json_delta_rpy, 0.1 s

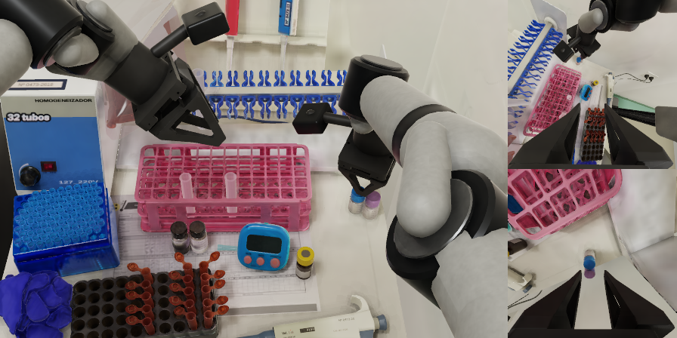R 568 -198 69, 4 -3 -100, 87 -49 4, 36. L 520 14 241, -10 -68 -72, -93 -19 31, 38. Camera 13 -6 786, 63 -4 -78, -6 -100 0

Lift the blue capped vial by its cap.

{"left": {"grip": 0.42}}
